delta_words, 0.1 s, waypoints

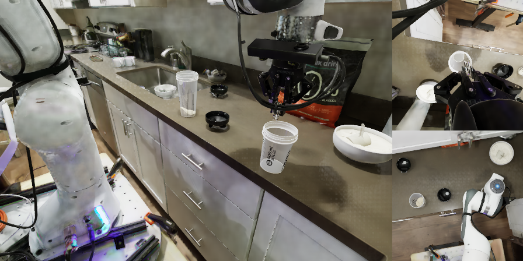R 218 226 488, 1 100 2, -75 0 66, 21. Camera 410, 0 51 86, 100 0 0

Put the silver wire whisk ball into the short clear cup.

R right 16 down 11 near 9 tipnear 2 close 21
